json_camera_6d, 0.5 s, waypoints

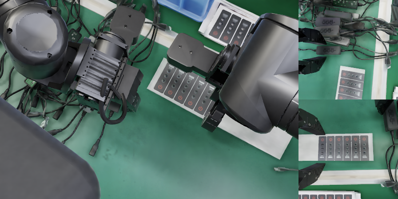R 146 9 766, -1 24 97, 49 -84 21, 81. L -67 3 742, -7 22 97, 93 37 -1, 36. Camera 750, 1 -24 -97
{"right": {"position": [0.146, 0.009, 0.766], "rotation": [-0.870, -0.481, 0.110, 0.493, -0.844, 0.210], "gripper": 0.081}, "left": {"position": [-0.067, 0.003, 0.742], "rotation": [0.366, -0.901, 0.233, 0.928, 0.373, -0.013], "gripper": 0.036}}

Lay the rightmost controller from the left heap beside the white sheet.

{"right": {"position": [0.146, 0.009, 0.771], "rotation": [-0.870, -0.481, 0.108, 0.493, -0.845, 0.209], "gripper": 0.081}, "left": {"position": [-0.067, 0.003, 0.748], "rotation": [0.366, -0.901, 0.233, 0.927, 0.374, -0.013], "gripper": 0.036}}
